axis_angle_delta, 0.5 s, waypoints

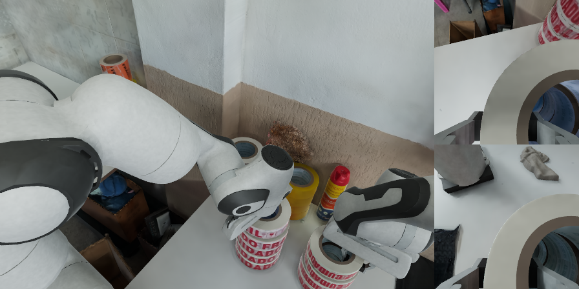R 308 -267 152, -27 10 -96, 37 93 0, 33. L 325 17 204, 9 12 -99, 82 -57 0, 36. Camera -126 -6 873, 73 19 -66, 26 -97 0

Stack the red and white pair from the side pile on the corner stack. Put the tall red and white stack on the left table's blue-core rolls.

right position: -0.1 0.3 4.4; rotation: 0.43 0.07 -0.90 0.5; gripper: 0.0
left position: 4.0 11.8 7.0; rotation: -0.89 -0.39 0.25 1.0; gripper: 0.0
